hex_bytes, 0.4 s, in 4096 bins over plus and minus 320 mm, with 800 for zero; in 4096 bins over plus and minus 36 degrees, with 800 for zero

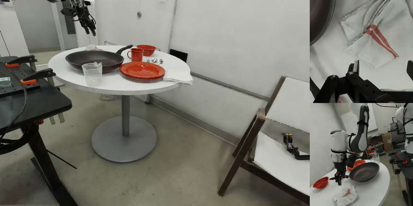R -411 191 1111, 20 95 24, -76 0 64, 76. Camera 328, 5 53 85, 99 -10 0

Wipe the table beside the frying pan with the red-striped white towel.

7C181D9247FA7FB803CDA
